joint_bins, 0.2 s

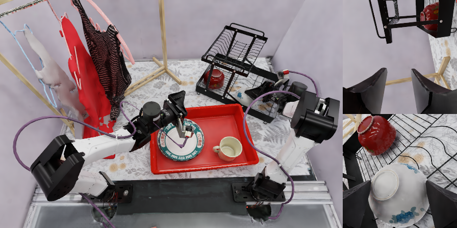R joints -26 118 57 38 -58 11, 465 -364 77, 80 56 -21, 40 -76 -51, 88. L joints -46 81 39 33 8 94, 318 -10 232, 59 -79 -15, -4 16 -99, 39. Camera -128 22 850, 52 2 -86, 0 -100 -3

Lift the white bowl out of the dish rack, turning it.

125 134 137 121 117 139 234 128 128 128 128 128 128 113
